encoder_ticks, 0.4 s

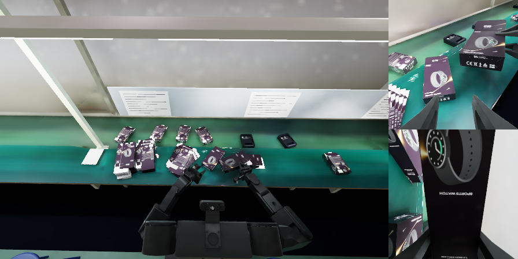R joints -12 46 31 -97 42 3 2, 483 -247 159, 90 41 -15, 16 3 99, 41. L joints 13 -17 -28 112 27 -10 -42, 423 16 210, 67 -68 -31, -72 -70 -1, 38. Camera -100 66 1247, 64 0 -77, 1 -100 0
1915,2568,2404,939,2530,2080,2072,41,2200,1853,1734,3323,2359,1935,1565,38

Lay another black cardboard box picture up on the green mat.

1994,2625,2355,895,2485,2097,2172,40,2196,1847,1740,3332,2368,1935,1556,38
